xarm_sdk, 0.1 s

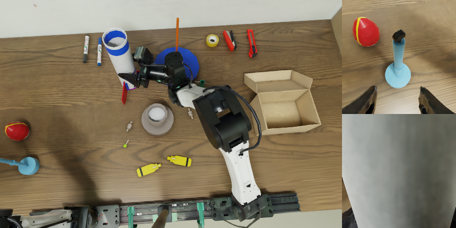R 482 108 166, 27 96 1, 96 -27 1, 69. L 136 497 178, 69 -20 -70, -27 -96 1, 36. Camera 54 -25 835, 34 -2 -94, -7 -100 0
right.set_servo_cartesian([482.3, 108.4, 166.4, 49.4, -89.0, -155.3])
right.set_gripper_position(602)
left.set_servo_cartesian([135.8, 496.8, 178.1, 179.1, -45.5, -14.8])
left.set_gripper_position(317)

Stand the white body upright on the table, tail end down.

right.set_servo_cartesian([482.9, 108.8, 145.9, 168.7, -89.6, 85.4])
right.set_gripper_position(240)
left.set_gripper_position(318)
